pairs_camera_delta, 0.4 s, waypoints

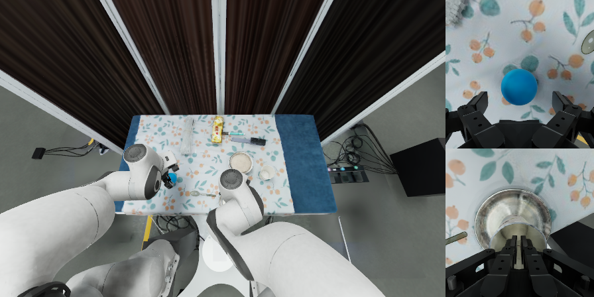R 47 250 766, 7 49 87, 89 37 -28, 6. L -272 139 803, 0 39 92, 51 79 -33, 85. Camera 881, 0 -38 -92

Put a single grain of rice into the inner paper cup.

R: position x=+0 y=-4 z=-10 grip=+15 | L: grip=-1
